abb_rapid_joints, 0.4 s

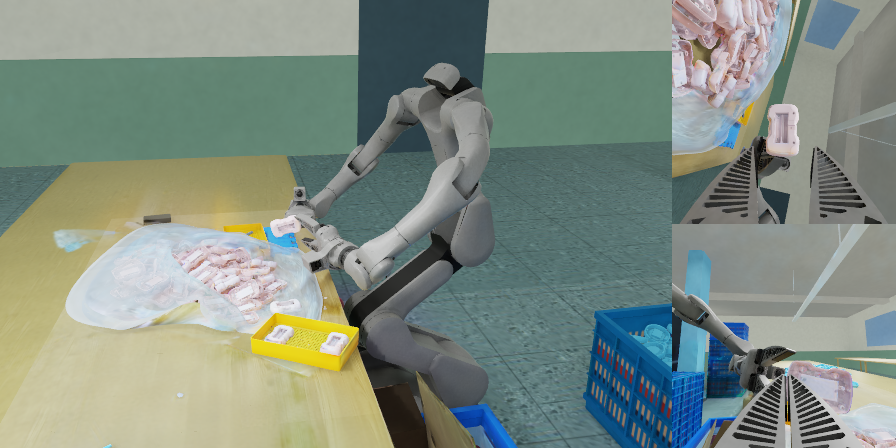R joints -58 -45 -45 -80 57 35 54, 474 10 207, 28 94 22, 96 -28 0, 2. L joints 1 60 112 -72 -141 57 -56, 485 72 209, 23 -97 3, 26 10 96, 73. Camera 964 1688 839, -32 -88 -34, -94 34 0
T_ROB_R: MoveAbsJ [-57.6,-44.8,-45.4,-80.2,57.0,34.5,54.4], vmax, fine, tool0;
T_ROB_R: g_MoveTo 2.1;
T_ROB_L: MoveAbsJ [0.8,60.4,111.8,-71.9,-141.0,56.5,-56.0], vmax, fine, tool0;
T_ROB_L: g_MoveTo 72.7;

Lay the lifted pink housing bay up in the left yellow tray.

T_ROB_R: g_MoveTo 0.0;
T_ROB_L: MoveAbsJ [1.4,59.2,111.9,-76.6,-146.7,51.0,-50.6], vmax, fine, tool0;
T_ROB_L: g_MoveTo 73.8;
